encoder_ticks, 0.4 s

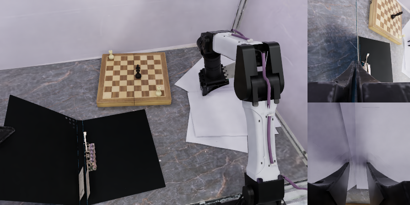R joints -3 134 109 -64 15 97, 457 -336 20, 0 -26 -97, -99 16 -4, 29. L joints 27 59 35 -9 43 -21, 301 316 180, 85 -33 -40, 0 -76 65, 2. Camera -116 14 717, 62 -15 -77, -22 -98 1
2016,3568,3285,1315,2221,3151,29,2352,2716,2452,1940,2536,1812,2

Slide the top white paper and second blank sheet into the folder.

2022,3576,3289,1318,2220,3152,0,2352,2716,2452,1940,2536,1812,0
